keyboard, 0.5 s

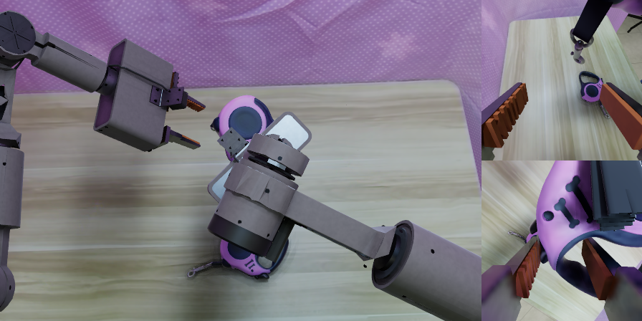R 12 750 326, -8 93 36, 72 -20 67, 31. L -73 773 407, 72 69 -6, -9 0 -100, 59. Camera 1069, 0 91 41, 100 0 0

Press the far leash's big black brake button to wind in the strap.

R> x31 L> z3
